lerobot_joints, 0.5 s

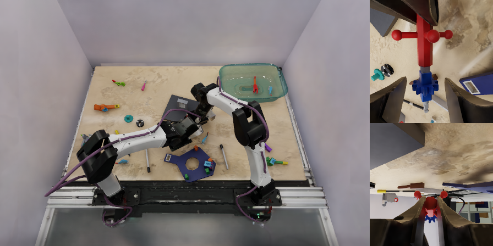R joints 31 127 100 -64 -27 85, 302 6 61, -26 39 -88, -81 -58 -1, 18. L joints -56 95 65 -39 -26 13, 251 75 85, 52 -1 -85, -77 -43 -46, 57. Camera -155 12 954, 48 0 -87, 0 -100 0
{"right_j1.pos": 30.9, "right_j2.pos": 126.9, "right_j3.pos": 100.1, "right_j4.pos": -63.9, "right_j5.pos": -27.0, "right_j6.pos": 84.7, "right_grip.pos": 21, "left_j1.pos": -56.4, "left_j2.pos": 95.2, "left_j3.pos": 64.5, "left_j4.pos": -39.1, "left_j5.pos": -25.8, "left_j6.pos": 13.3, "left_grip.pos": 66}

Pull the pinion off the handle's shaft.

{"right_j1.pos": 30.9, "right_j2.pos": 126.9, "right_j3.pos": 100.1, "right_j4.pos": -63.8, "right_j5.pos": -27.1, "right_j6.pos": 84.8, "right_grip.pos": 0, "left_j1.pos": -56.4, "left_j2.pos": 93.4, "left_j3.pos": 63.0, "left_j4.pos": -39.6, "left_j5.pos": -25.5, "left_j6.pos": 13.2, "left_grip.pos": 0}
